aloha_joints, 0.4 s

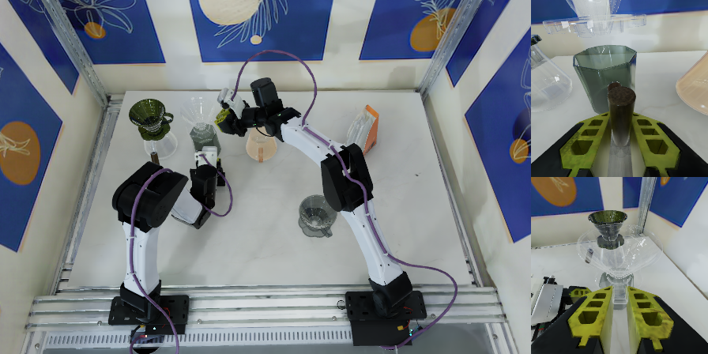R joints 32 142 124 -10 -40 -20, 506 135 164, 23 90 -37, 97 -24 1, 13. L joints -26 119 38 62 -26 -5, 445 172 46, 95 2 -31, 1 -100 -4, 18. Camera -170 3 967, 51 -1 -86, -2 -100 -1
[-0.446, 2.082, 0.656, 1.081, -0.451, -0.089, 0.19, 0.560, 2.484, 2.158, -0.172, -0.702, -0.341, 0.14]

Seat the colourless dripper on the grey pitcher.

[-0.446, 2.082, 0.656, 1.081, -0.451, -0.089, 0.00, 0.570, 2.472, 2.115, -0.158, -0.678, -0.370, 0.00]
